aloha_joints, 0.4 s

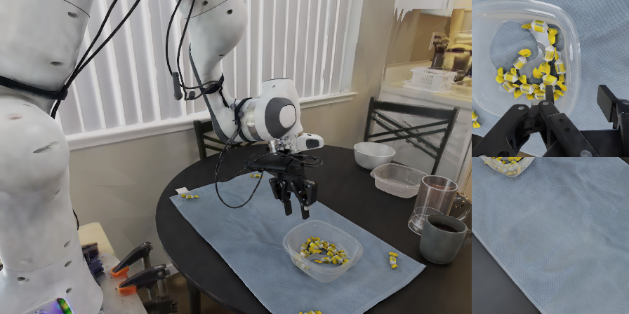R joints 8 26 -9 -127 -24 153 14, 556 -31 104, 5 -25 -97, -16 95 -25, 50. Camera 25 -525 572, 52 76 -40, 83 -56 0
[0.148, 0.447, -0.149, -2.216, -0.416, 2.675, 0.240, 0.57]

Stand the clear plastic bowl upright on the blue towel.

[0.151, 0.286, -0.128, -2.247, -0.381, 2.537, 0.195, 0.57]
